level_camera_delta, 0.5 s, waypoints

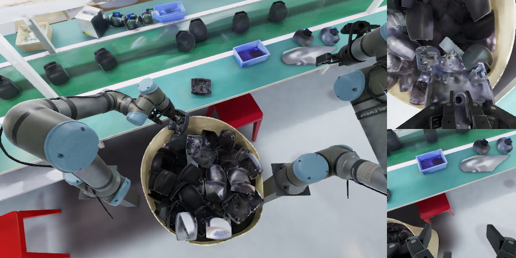R 541 673 614, 0 88 47, 100 0 1, 88. L -83 1018 531, 33 94 -6, -74 30 60, 19. Camera 1098, 0 90 43, 100 0 0

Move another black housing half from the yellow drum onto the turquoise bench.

L500486513496496501481
